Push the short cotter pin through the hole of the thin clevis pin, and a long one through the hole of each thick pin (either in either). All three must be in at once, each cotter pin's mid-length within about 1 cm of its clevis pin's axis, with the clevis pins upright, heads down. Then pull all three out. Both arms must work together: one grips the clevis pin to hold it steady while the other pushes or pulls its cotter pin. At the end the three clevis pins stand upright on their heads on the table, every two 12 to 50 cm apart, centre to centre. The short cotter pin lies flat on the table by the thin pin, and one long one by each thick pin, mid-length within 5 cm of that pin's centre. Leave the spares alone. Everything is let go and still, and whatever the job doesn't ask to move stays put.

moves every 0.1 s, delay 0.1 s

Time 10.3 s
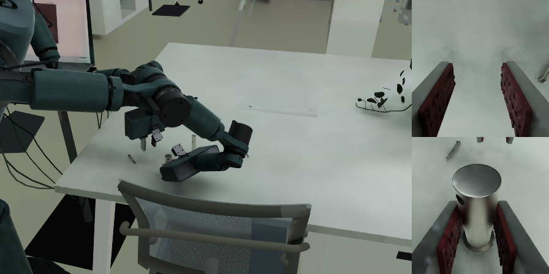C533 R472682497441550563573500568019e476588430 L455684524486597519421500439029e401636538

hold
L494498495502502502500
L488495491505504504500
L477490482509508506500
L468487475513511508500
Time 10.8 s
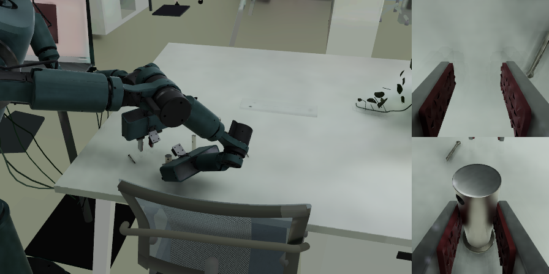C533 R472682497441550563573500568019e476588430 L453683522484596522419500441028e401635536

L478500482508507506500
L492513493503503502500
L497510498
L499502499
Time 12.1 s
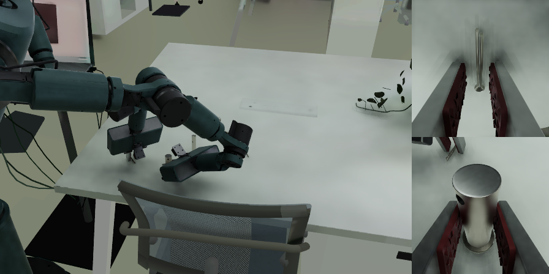C533 R472682497441550563573500568019e476588430 L442689516479591536413500450012e398635531

L500500500500500500495
L500501500500500500495
L500500500500500500495
hold
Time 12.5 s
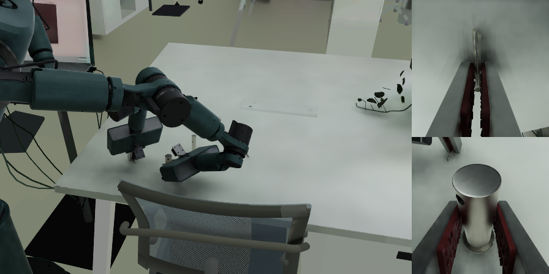C533 R472682497441550563573500568019e476588430 L442689516479591536413500450003e398635531

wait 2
L500495500500500500506
L500490500
L500489500
L500488500
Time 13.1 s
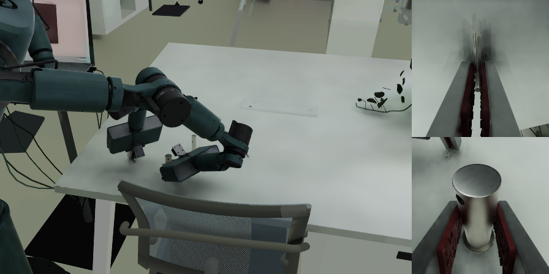C533 R472682497441550563573500568019e476588430 L442687516479591536414500450003e398635531

L500493500
hold
hold
hold
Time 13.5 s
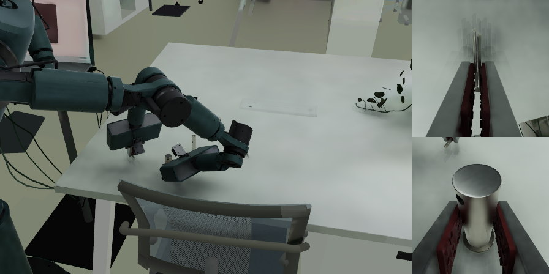C533 R472682497441550563573500568019e476588430 L442685516479591536414500450003e398634531

L506500501499504499500
L513500503499508499500
L527501506497516499500
L538501508496524498500
L544500511495528498500
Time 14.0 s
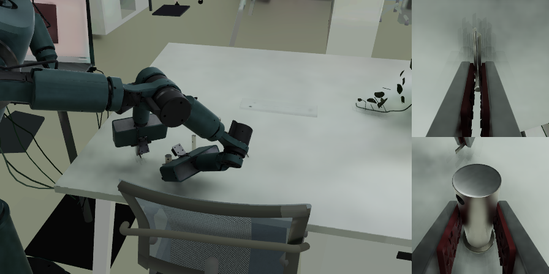C533 R472682497441550563573500568019e476588430 L450685517487592536406499467003e402633534

L547500512495529499500
L546501511495527499500
L543501510495526499500
L529504508497518500500e506495507
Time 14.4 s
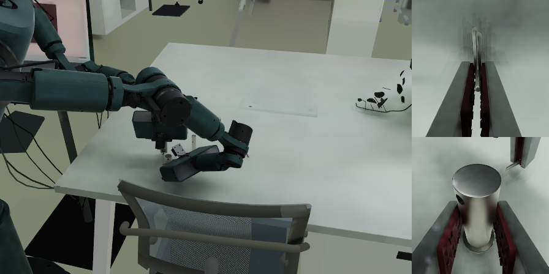C533 R472682497441550563573500568019e476588430 L469685521502595530401499510003e409629541

L516508505498509500500e500499500
L506506500499503500514
L501502500500501500510
hold
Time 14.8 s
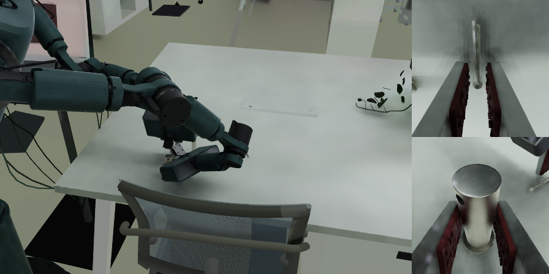C533 R472682497441550563573500568019e476588430 L476687523506596528403499523012e410628543

hold
hold
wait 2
L500494500497500500500
L500488501495499501500
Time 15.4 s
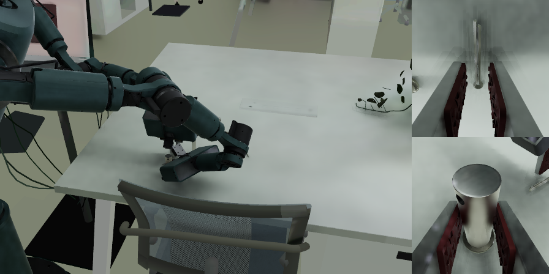C533 R472682497441550563573500568019e476588430 L476687523506596528403499523013e410628543

L500491502486499504507
L501494503477499505507
L501496505472498506500
L500496505470498507500
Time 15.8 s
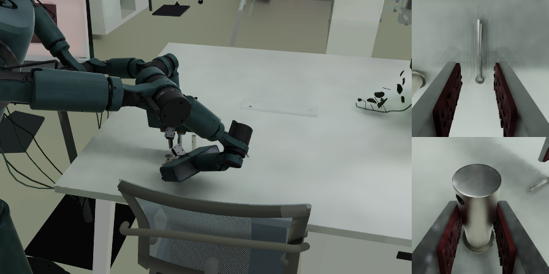C533 R472682497441550563573500568019e476588430 L476684523502600507403500523020e410630548

L501495505470498507500
L502494504470498506500e502499518
L502494505472498506500e503497518
L501494504473498506500
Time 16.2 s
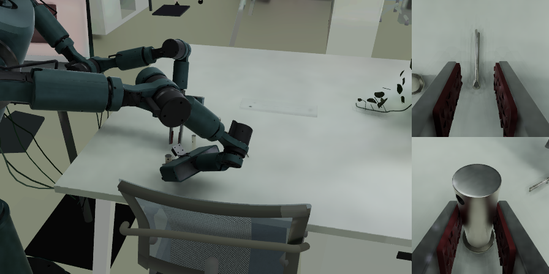C533 R472682497441550563573500568019e476588430 L476682525490590458402499521020e411631558

L501502503483498503500
L501511502494499501500
L500509500
L500502501
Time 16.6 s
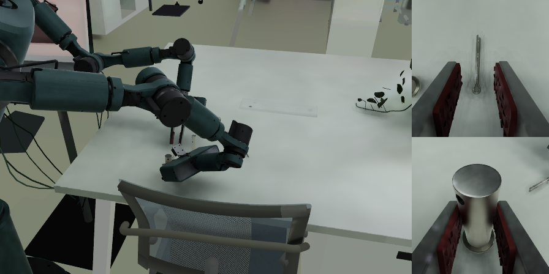C533 R472682497441550563573500568019e476588430 L476683526487579440402499520020e412630563

hold
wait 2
L502505501500502500495
L503510502500504500495
L502510502500502500495
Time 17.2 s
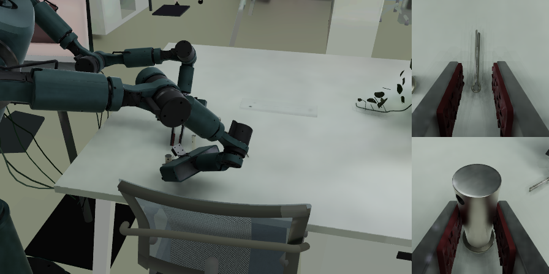C533 R472682497441550563573500568019e476588430 L476685526486579440402499522017e413629564

L501510501500501500500
L500506500
L501501500
hold
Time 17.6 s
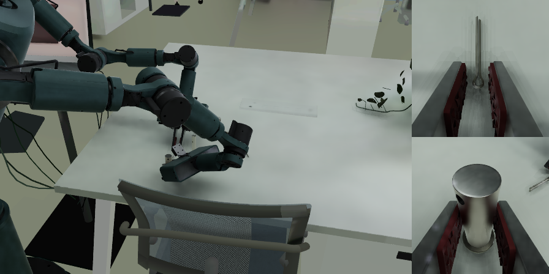C533 R472682497441550563573500568019e476588430 L477688526485579440403499523013e414627566

hold
hold
hold
L499497500
L499494500
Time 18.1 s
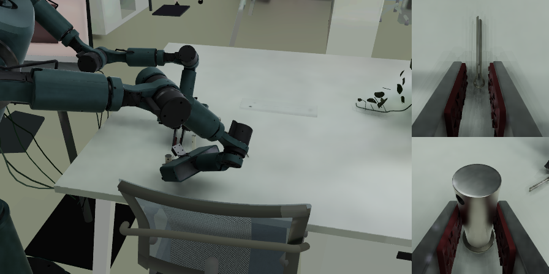C533 R472682497441550563573500568019e476588430 L477688526485579440403499523013e415626566

L499499500
L499505500
L500504500
hold
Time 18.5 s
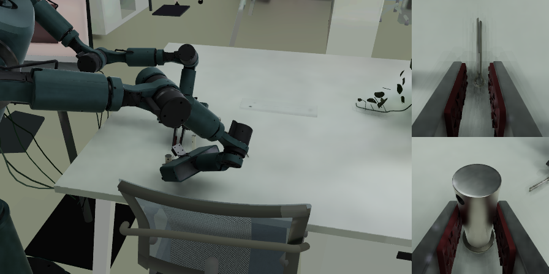C533 R472682497441550563573500568019e476588430 L477688526485579440403499523013e414627566

hold
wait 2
L500497499
L500494498
L500499499
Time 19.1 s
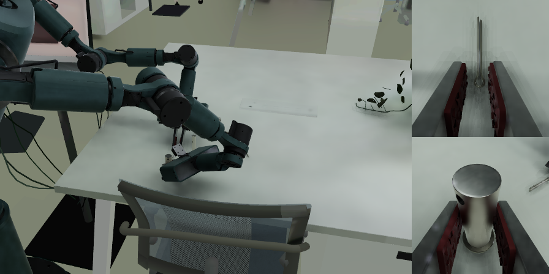C533 R472682497441550563573500568019e476588430 L477687526486579440403500523013e414627565

L500505500
L499504500
hold
hold
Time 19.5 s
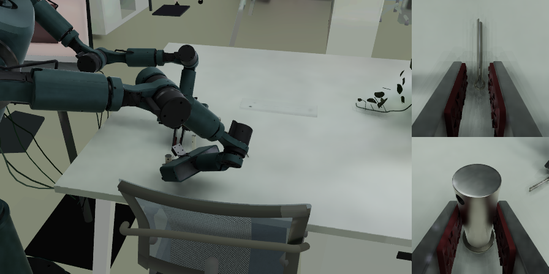C533 R472682497441550563573500568019e476588430 L477688526485579440403499523013e414627565

hold
hold
L500500500500500500495
L500500500500500500495
L500500500500500500495
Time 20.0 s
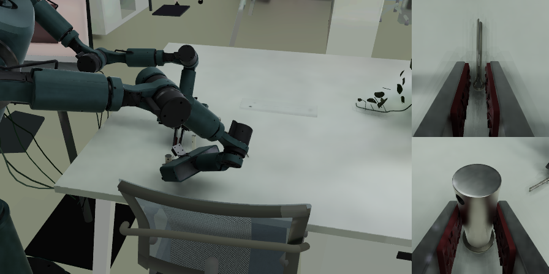C533 R472682497441550563573500568019e476588430 L477688526485579440403499523008e414627565

L500500500500500499495
L500501500500500500495
L500501500500500500495
L501499500500500500495
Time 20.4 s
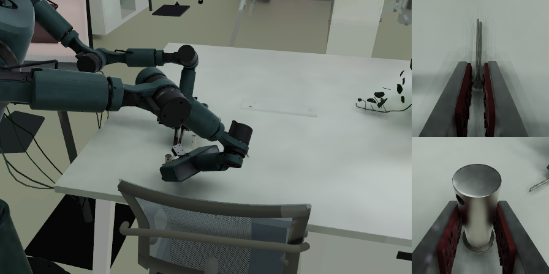C533 R472682497441550563573500568019e476588430 L477688526486579440403500523006e414627565

L500495500500500500506
L500490500
L500489500
L500489500
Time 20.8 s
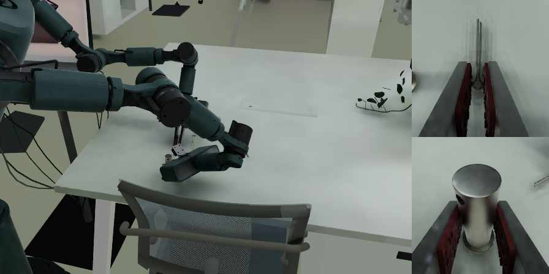C533 R472682497441550563573500568019e476588430 L477686526486579441403500523007e414627565

L500493500
L500498499
hold
hold
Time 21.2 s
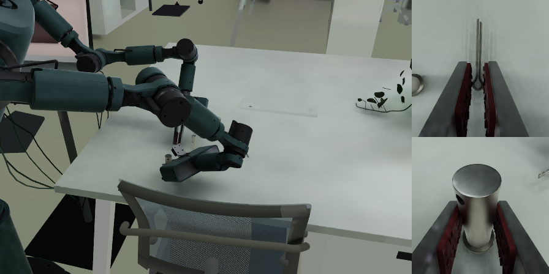C533 R472682497441550563573500568019e476588430 L477683526486579441403500523007e414628564

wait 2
L499495495499498501500
L498491491499495501500
L496483481498492502500
L493476473497489503500
L494480478497491502500
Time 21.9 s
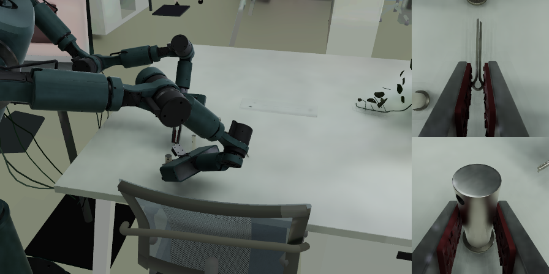C533 R472682497441550563573500568019e476588430 L476677521490578438401498513007e411631560

L495489485498494502500
L498495491500497501500
L499498493
L499500495501500499500
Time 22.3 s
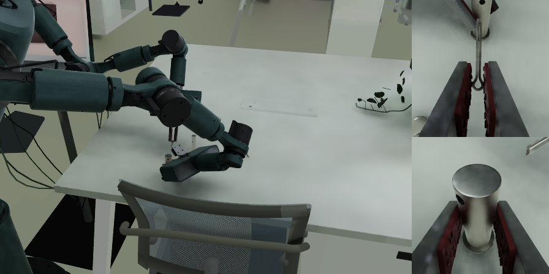C533 R472682497441550563573500568019e476588430 L475673515494576436400496506007e408633553

L499500496
L500500497
hold
hold
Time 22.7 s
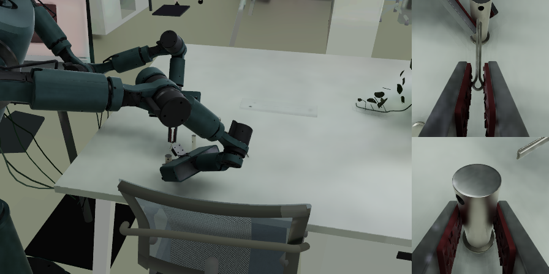C533 R472682497441550563573500568019e476588430 L474673513494577436400497506007e407634552

hold
L499502500501500499500
L498504499
L499502497
L500500497501500499500
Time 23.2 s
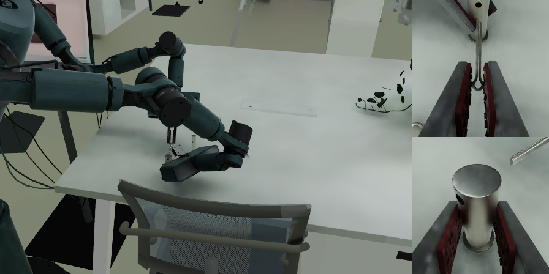C533 R472682497441550563573500568019e476588430 L474674513495577437400498506007e407634551

L500500496
L499500496
L499500498
hold
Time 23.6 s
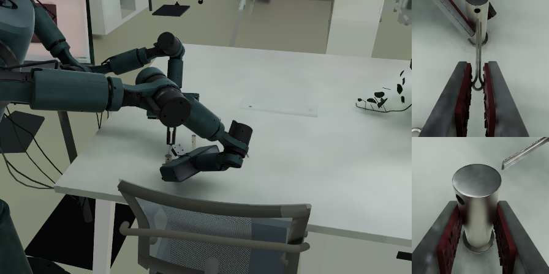C533 R472682497441550563573500568019e476588430 L474674512495578438400498506007e406635550

hold
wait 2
L501499498501499499500
L501499496
L500499494501500499500
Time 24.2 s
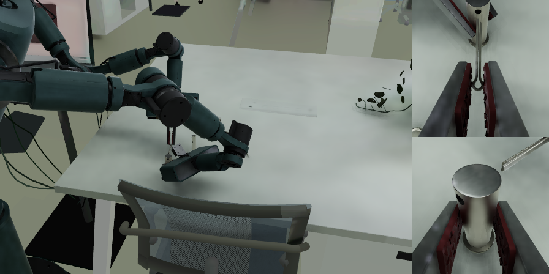C533 R472682497441550563573500568019e476588430 L474673511496579438400499505007e406635550

L500499495501500499500
L500500496
L500501497501500499500
L501501498
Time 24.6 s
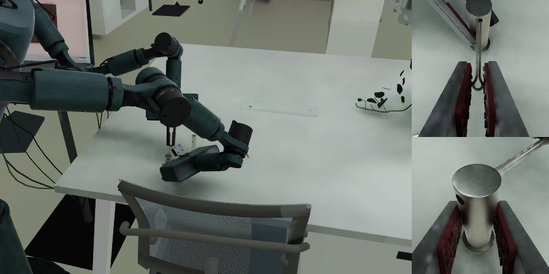C533 R472682497441550563573500568019e476588430 L474673509497580439400500505007e405635548

L501500498
L501499498
L500500498501499499500
hold
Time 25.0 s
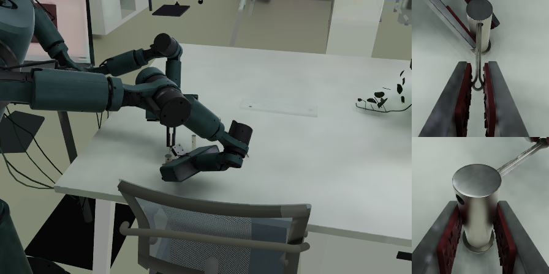C533 R472682497441550563573500568019e476588430 L474673508497580440400501505007e405635548

hold
hold
hold
L499500495
L498500491
